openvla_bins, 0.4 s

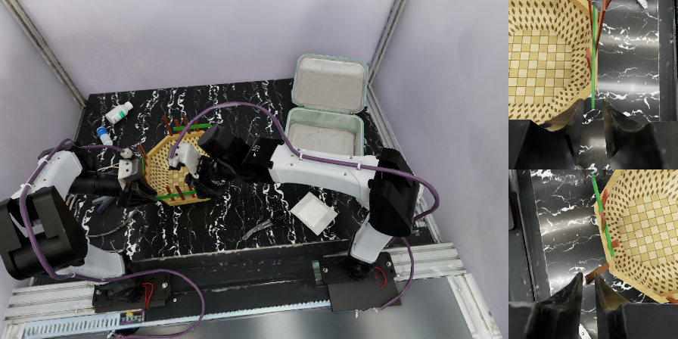R -139 57 755, -74 31 59, 7 -84 53, 13. L -275 71 804, 87 12 48, 18 82 -54, 22. Camera 848, -1 -53 -85

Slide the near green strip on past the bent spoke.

128 129 129 128 128 128 39 128 128 128 128 129 129 54
